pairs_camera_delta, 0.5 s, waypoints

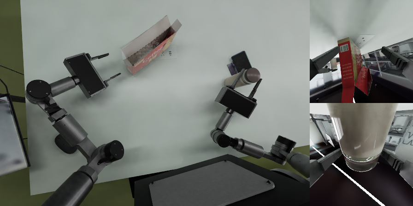R 432 -120 649, 47 -88 -9, -88 -47 -7, 84. L -194 -174 657, 58 -50 64, -48 -85 -22, 92. Base. Camera 723, 13 -9 -99

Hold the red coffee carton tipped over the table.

R: position x=-1 y=+7 z=-36 rotation rx=+0.1 ry=-0.2 rz=-0.1 grip=+1 | L: position x=+0 y=+0 z=+0 rotation rx=+0.0 ry=-0.1 rz=+0.0 | base forward=+0 left=+0 turn_left=+0.0
